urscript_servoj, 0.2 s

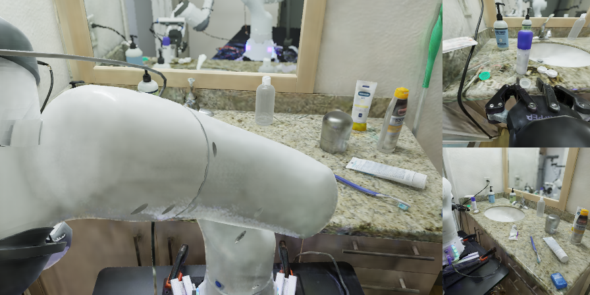R joints 143 55 -62 -138 -37 148 -45, 303 397 18, 90 -21 -38, -23 -97 0, 50. Camera -402 46 577, 85 -3 -53, -3 -100 0
servoj([2.4992, 0.9631, -1.0852, -2.4170, -0.6390, 2.5857, -0.7922])
rq_move(110)

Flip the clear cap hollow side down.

servoj([2.4903, 0.9818, -1.0802, -2.4016, -0.6360, 2.5858, -0.7905])
rq_move(112)
